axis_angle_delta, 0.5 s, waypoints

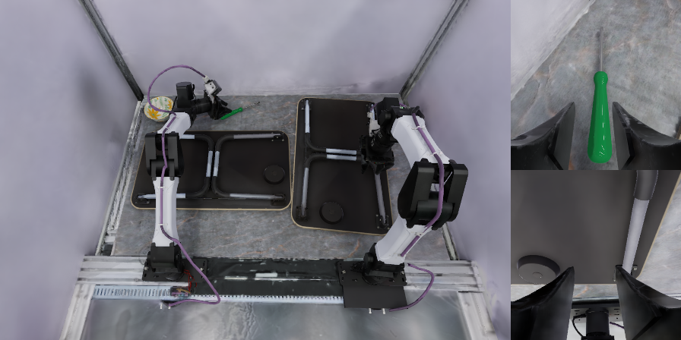R 317 -328 114, 7 0 -100, -7 -100 -1, 40. L 646 184 52, 49 -83 -26, -87 -50 -2, 36. Camera -134 17 944, 47 4 -88, 2 -100 -3

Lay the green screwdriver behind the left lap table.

right position: 0.0 0.0 0.0; gripper: 4.0
left position: -7.3 1.7 7.3; rotation: 0.26 0.36 0.90 25.2
